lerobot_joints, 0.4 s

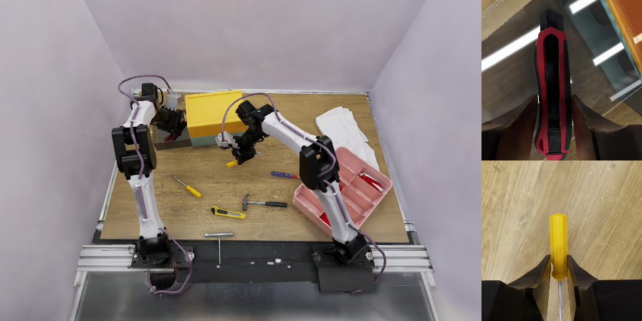R joints 37 139 123 -66 -38 -75, 349 53 67, -29 57 -77, 91 41 -3, 17. L joints 8 137 112 -45 26 28, 513 317 31, 36 -39 -85, -46 -86 20, 35. Camera -156 50 961, 49 -1 -87, 0 -100 1
{"right_j1.pos": 36.5, "right_j2.pos": 138.5, "right_j3.pos": 122.6, "right_j4.pos": -66.1, "right_j5.pos": -38.5, "right_j6.pos": -75.1, "right_grip.pos": 20, "left_j1.pos": 8.3, "left_j2.pos": 136.6, "left_j3.pos": 111.9, "left_j4.pos": -45.2, "left_j5.pos": 26.1, "left_j6.pos": 28.0, "left_grip.pos": 41}

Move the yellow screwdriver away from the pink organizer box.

{"right_j1.pos": 36.6, "right_j2.pos": 136.5, "right_j3.pos": 121.8, "right_j4.pos": -65.8, "right_j5.pos": -38.7, "right_j6.pos": -75.0, "right_grip.pos": 0, "left_j1.pos": 8.4, "left_j2.pos": 136.3, "left_j3.pos": 112.0, "left_j4.pos": -45.9, "left_j5.pos": 25.9, "left_j6.pos": 27.8, "left_grip.pos": 0}
